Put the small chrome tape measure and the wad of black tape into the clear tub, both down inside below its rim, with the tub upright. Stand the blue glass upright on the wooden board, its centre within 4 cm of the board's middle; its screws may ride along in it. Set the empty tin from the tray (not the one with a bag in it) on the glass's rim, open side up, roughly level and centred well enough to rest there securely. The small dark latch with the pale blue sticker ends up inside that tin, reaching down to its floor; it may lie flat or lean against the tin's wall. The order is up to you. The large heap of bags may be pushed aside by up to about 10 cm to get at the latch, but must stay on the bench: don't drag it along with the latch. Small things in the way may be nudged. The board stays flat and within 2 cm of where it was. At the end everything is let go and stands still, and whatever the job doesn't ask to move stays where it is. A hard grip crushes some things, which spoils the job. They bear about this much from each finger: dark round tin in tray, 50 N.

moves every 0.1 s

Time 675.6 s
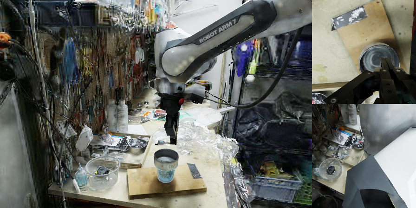C519 R514583404509600498475500403004e599478337

hold
hold
R501501499
R501501499
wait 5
R501505501498500493496
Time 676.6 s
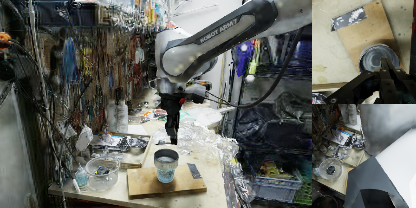C519 R515583403509600497475500403004e599478337

R502510502497500486496
R501514504495500480496
R495518509496500477496
R490524511498500481496
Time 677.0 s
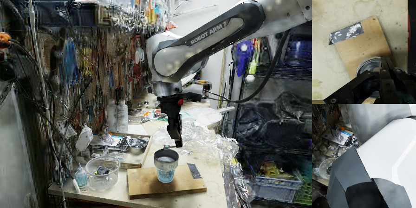C519 R519585401525597491476497403004e594481340

R487528512500501487496
R488527511501501492496
R491521510502501494496
R493513509502501496496
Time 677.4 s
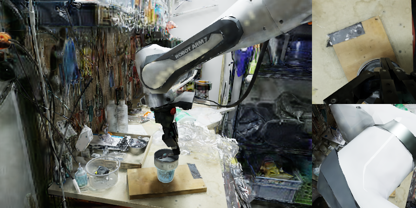C519 R517592402532594489477497403004e587485344

R493509509503501497496
R493509508503502498496
R493511508503502498496
R493512508503501498496
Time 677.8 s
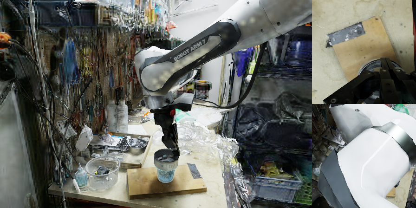C519 R518594402532594489476497403004e586485344

R493513508503501498496
R493514508503501498496
R492512509503501499496
R492511509504501499496
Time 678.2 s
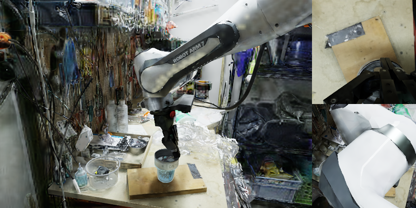C519 R518595402533594489476497403004e585486345

R492511509504501499496
R492511509504501499496
R492511509504501499496
R492511509504501499496
R492510507503501499496
R494507505
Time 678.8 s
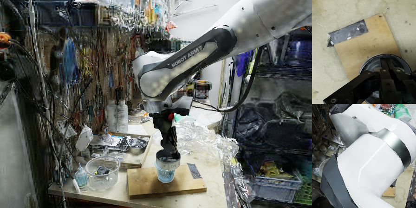C519 R517597404533594491476499403004e584487346

R495502503
R497498501
R499498500
R501498499
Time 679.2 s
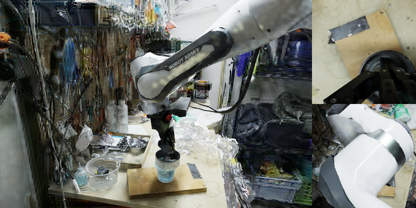C519 R515598404533594492475500403004e583488346

R502498499
R502498499
R502498499
R502498499
R502498499
R502498499
R502498499
R502498499
R502498499
R502498499
R502498499
R502498499
R501498499
R501498499
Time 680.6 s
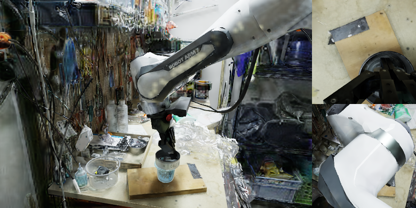C519 R516598404534594492475500403004e583488346

hold
hold
hold
hold
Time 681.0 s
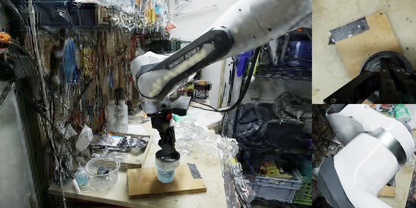C519 R516597404534594492475500403004e583487346

hold
hold
R501501499500500500514
R501501499500500500512
R501501499500500500511
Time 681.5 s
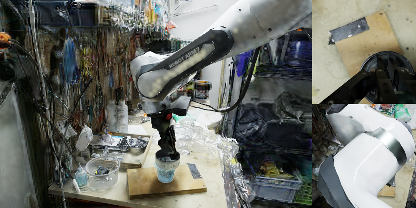C519 R516597404534594492475500403015e583487346

hold
hold
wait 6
R498487501502500508500
R497474501504500515500
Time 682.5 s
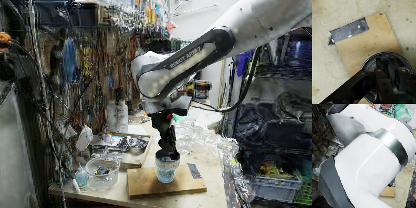C519 R515596404532595493475501403016e585486345

R496461500505500521500
R496453497505500525500
R495450495505500527500
R493452494506499528500
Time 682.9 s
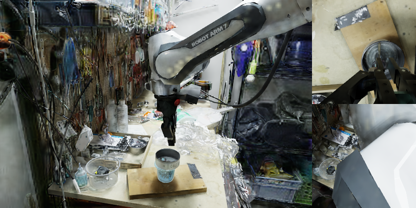C519 R513583406510599499475501403016e597480338

R495468494504499521500
R499484494502500513500
R500497496500500507500
R497504499499500504500
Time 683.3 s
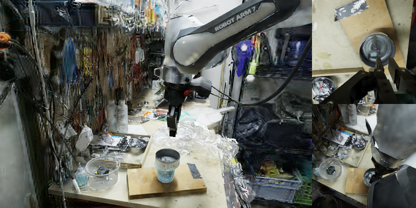C519 R513576404498600502475502403016e606476332

R495506501499500503500
R494504502499500503500
R495503503
R496502504
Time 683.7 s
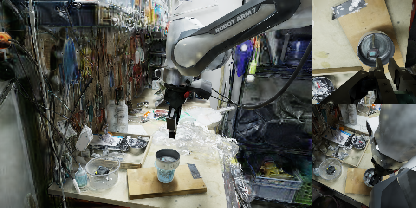C519 R513577403495600502475500403016e606476332

R498501503
R498501503
R498501502
R498500501
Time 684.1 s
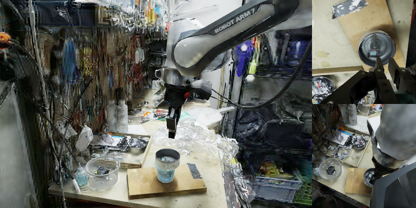C519 R513577404495600501475500403016e606476332

R498500501
R498499501
R498498501
R498499500
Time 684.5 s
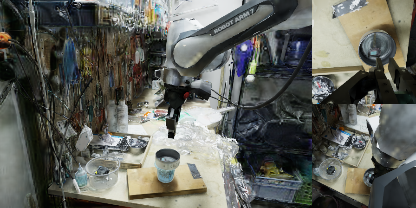C519 R512577404495600502475500403016e606476333

R499499500
hold
hold
hold
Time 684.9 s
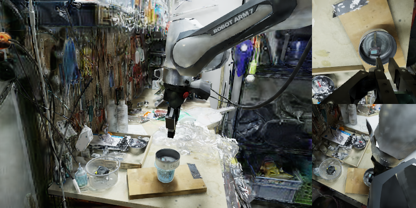C519 R512577404495600502475500403016e605476333

hold
hold
hold
hold
